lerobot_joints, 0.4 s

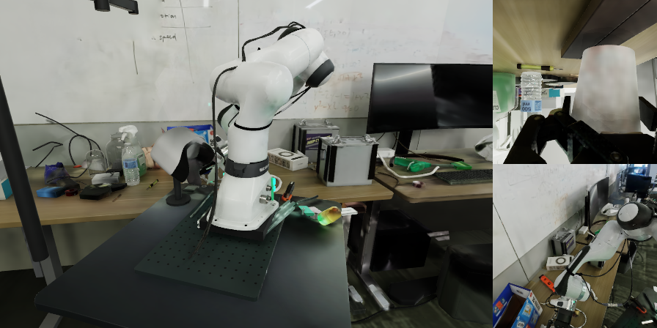R joints -30 66 47 -129 24 147 -139, 292 365 92, -52 75 -42, -83 -56 3, 80. Camera -705 -222 525, 90 29 -33, 31 -95 0
{"j1.pos": -29.7, "j2.pos": 66.2, "j3.pos": 47.4, "j4.pos": -129.0, "j5.pos": 23.8, "j6.pos": 146.6, "j7.pos": -138.8, "grip.pos": 91}

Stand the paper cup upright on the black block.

{"j1.pos": -28.3, "j2.pos": 70.3, "j3.pos": 45.8, "j4.pos": -125.8, "j5.pos": 22.7, "j6.pos": 146.6, "j7.pos": -140.9, "grip.pos": 91}
